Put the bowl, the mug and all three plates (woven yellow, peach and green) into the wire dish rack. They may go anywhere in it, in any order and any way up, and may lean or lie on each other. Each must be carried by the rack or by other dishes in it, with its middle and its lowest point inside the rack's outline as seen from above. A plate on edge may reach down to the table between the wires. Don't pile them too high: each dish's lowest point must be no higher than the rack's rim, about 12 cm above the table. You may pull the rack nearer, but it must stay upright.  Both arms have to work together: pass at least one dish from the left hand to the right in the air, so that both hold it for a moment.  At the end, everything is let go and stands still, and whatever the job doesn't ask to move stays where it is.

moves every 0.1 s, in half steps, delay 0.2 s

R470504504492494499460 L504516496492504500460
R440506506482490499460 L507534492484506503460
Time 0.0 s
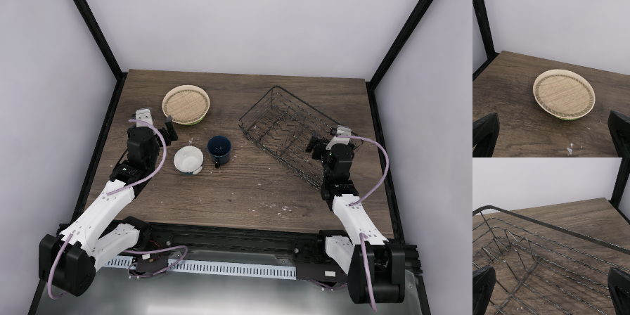C563 R577701376514530594598509482089 L435688381495527596599485509089

R438504508484490499465 L505534492484506503467
R431492512482490499490 L509544489478508503492
R435490514482494497494 L509550487474508504495
R421492515476492497500 L513558485470510504500
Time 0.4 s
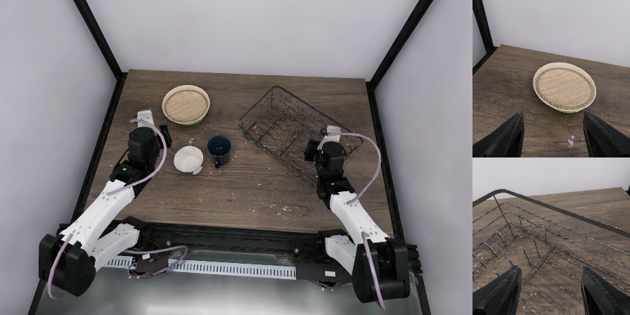C563 R568704376507538592599507490041 L436691380497533594599487507044

R441492512482496499500 L509544487476508503500
R442496508480498497500 L511542487478508503500
R440498506478498497500 L511540487478508501500
R421498511476492497500 L513546487474510504500
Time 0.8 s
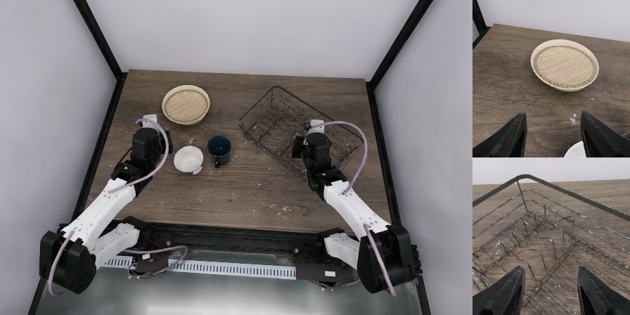C563 R557705378501548588600505496041 L437700378500546589599491504043

R438492510482496499500 L511536489478508501500
R440496508482496497500 L511536489478508501500
R436498506480496497500 L511534489478510501500
R416496509476492497500 L513538489476510503500
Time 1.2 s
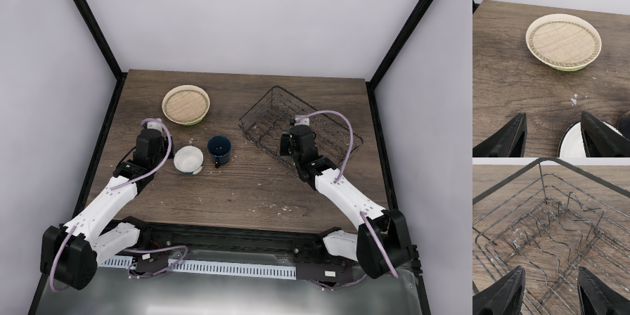C563 R546706379496558581600504502041 L439708376503557582600493501043

R434492508482494497500 L512526493482508503500
R438494506480496497500 L512530495484508503500
R434498504478494497500 L512532497486508501500
R414498507474490498500 L514544497484510501500
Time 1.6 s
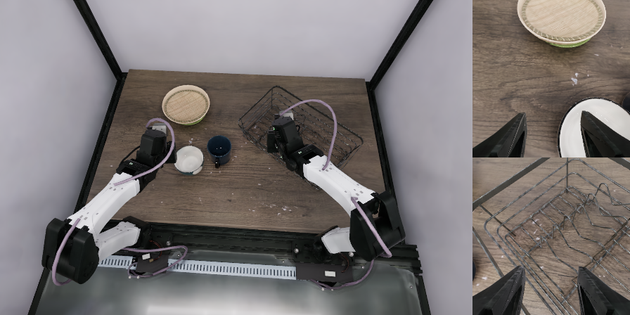C563 R534707380492567574600503508041 L440715373504566575600495499043

R430498502480492499500 L512536497488508503500
R430502498478490499500 L508522498494506502500
R428502494476490497500 L504508500
R408500502472486498500
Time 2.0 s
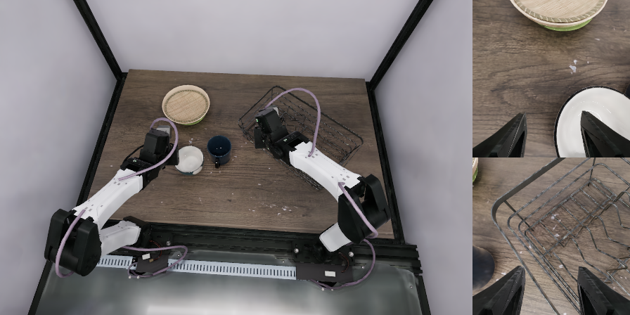C563 R523708382490575566599502513041 L441721373506572570600495497043

R424498499478488499500
R427506492476488499500
R429508488474488498500
R416504495472488498500
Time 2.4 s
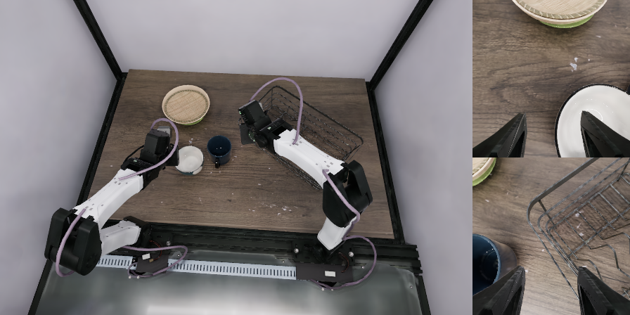C563 R512709384487582556598502519041 L441721372506572569600495497043

R423504493476488499500
R445518483478490497500
R465526480482494497500
R469524486486496499500
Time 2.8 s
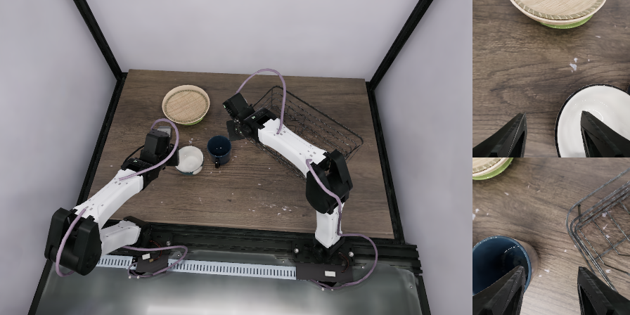C563 R500711386484587547597504525041 L441721373506571570600495495043

R467522490490496501500
R467512492492496500500
R470506494494496502500
R472502496496496502500
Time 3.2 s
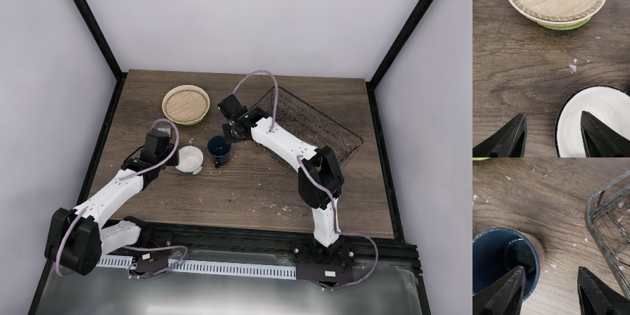C563 R498716385485590541596504527041 L441721373506571570600496495043

R474502494
R474504496496498502500
R474502496496498502500
R478498495
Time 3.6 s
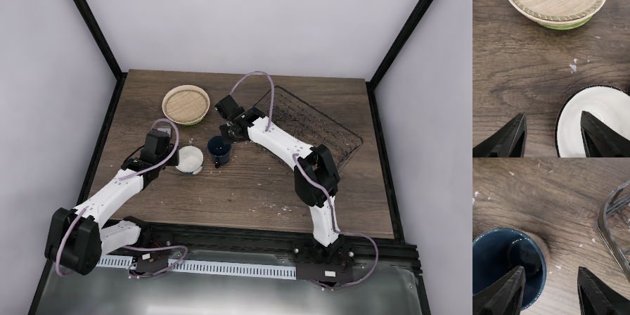C563 R495718385484591539596505528041 L441721373506571570600496495043

R484494495
R486492493
R486490495
R486490495
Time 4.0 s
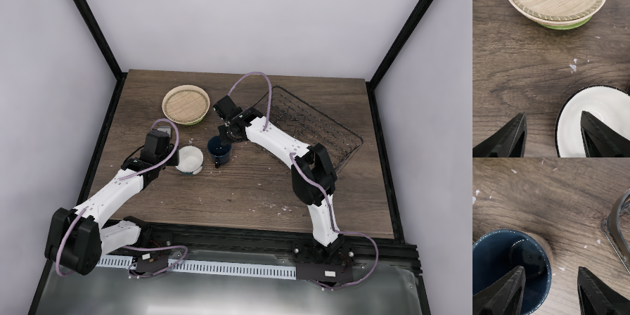C563 R494719385484591538596505528041 L441721373506571570600496495043

R486490495
R486490495
R486492495
R486492495
R488492495
R492496495
R494496496
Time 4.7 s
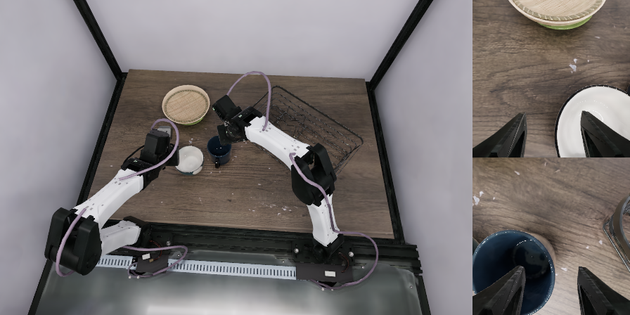C563 R493719385483591538596506528041 L441721373506571570600496495043

R494496496
R494496496
R492496497
R492496497
R494496496
R494496496
R492496497
R492496497
R494496496
R494496496
R494496496
R494496496
R494496496
R496520494 L504522500
R498546494 L510544497
R501566492 L510560495
R505576492 L508554500
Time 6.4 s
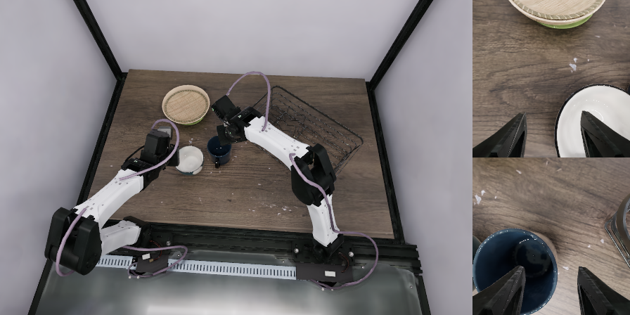C563 R493719384483591538596506528041 L442724372507572569600496494043

R500554496 L503524510508496496500
R494542502 L503510516512496495500
R494538502 L503506516512496495500
R498542498 L503514512510496497500
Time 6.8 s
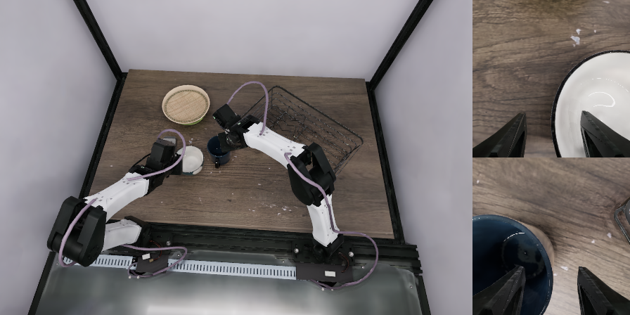C563 R494728382484592536596505528041 L443733370507575566600497493043

R500542496 L500516508508496498500
R500532498 L500506508508496498500
R500522500 L494502506506494500500
R496504504500500500460 L495490508502496502460
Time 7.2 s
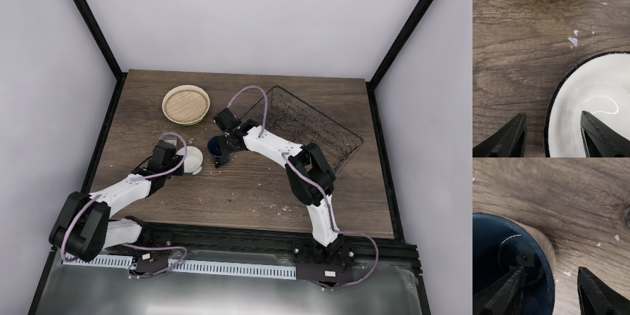C563 R493732382483591537596506528041 L444736371509572569600495493043

R495490508500500500460 L497478514500496502460
R495492508500500498477 L495480512500496504473
R497492508500500500491 L497482512500496502491
R497492508502500502490 L497482512502496502491
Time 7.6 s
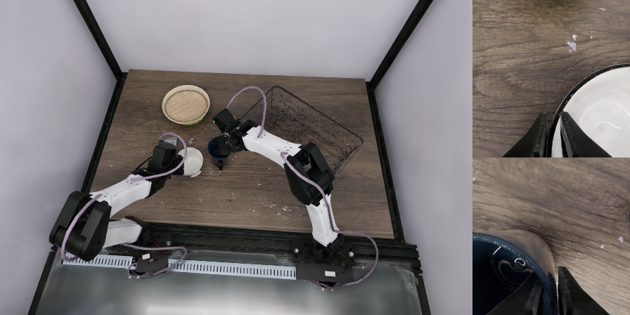C563 R493732382484592536596506529010 L444735371509572569600495493010

R496490506504500502490 L497482514504496502491
R496492506 L497482514
R496492506 L497480514
R498492506 L497482514
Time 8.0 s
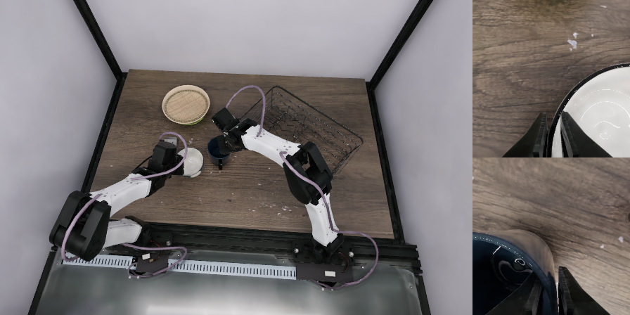C563 R493732383484592536596505529010 L444735371509572568600495493010

R496490506 L497480514
R496490506 L497480514
R498490506 L497480514
R499490508 L497482514
R498492506 L497480514
R498492506 L497482514
R498492506 L497482514504496500491
R496492506 L497482514506496500491
R498492506 L497480514506496500491
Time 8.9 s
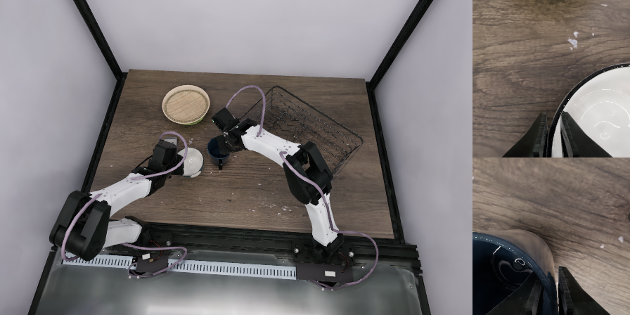C563 R493732383484592536596505529010 L444735371508573568600495493010

R496492506 L497480514506496500491
R498492506 L497482514506496500491
R498492506 L497482514506496500491
R496492506 L497482514506496500491
R498492506 L497480514506496500491
R496492506 L497480514506496500491
R498492506 L499482514506496500491
R498492506 L499482514506496500491
R496492506 L499482516506496500491
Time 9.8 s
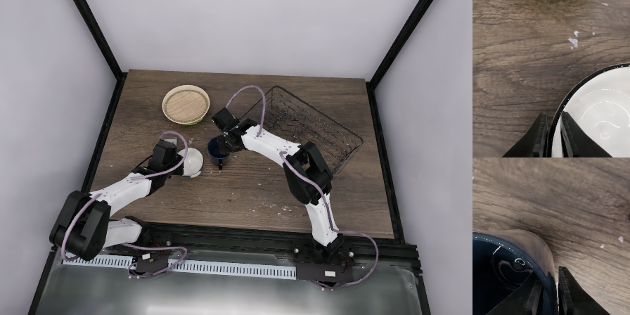C563 R493732383484592536596505529010 L444735370508573567600495493010

R498492506 L499482516506496500491
R498492506 L499480516506496500491
R498492506 L499482514508496500491
R496492506 L499480514508496500491
R495460510506500506490 L499480514508496500491
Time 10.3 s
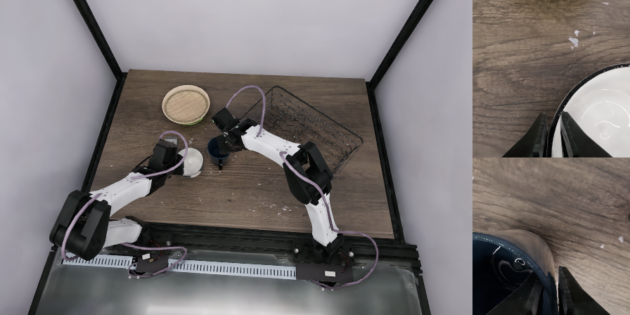C563 R493732383484592536596505529010 L444735371508574567600496493010

R491428513508500507490 L499482514508496500491
R491382517513502511490 L499480516508496500491
R487338523517502517490 L499480516508496500491
R489354523517502517490 L499482514508496500491
R517344515517508515490 L499480516508496500491
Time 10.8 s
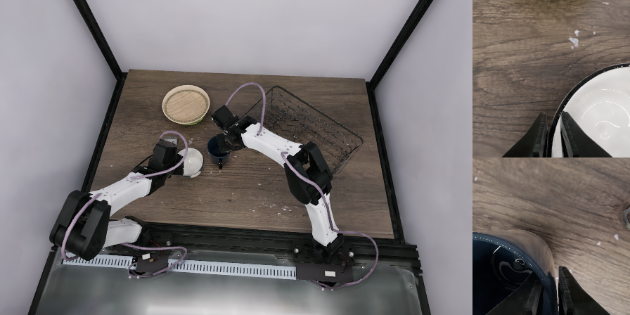C563 R492726383484592535596505529010 L444735371508574567600496493010

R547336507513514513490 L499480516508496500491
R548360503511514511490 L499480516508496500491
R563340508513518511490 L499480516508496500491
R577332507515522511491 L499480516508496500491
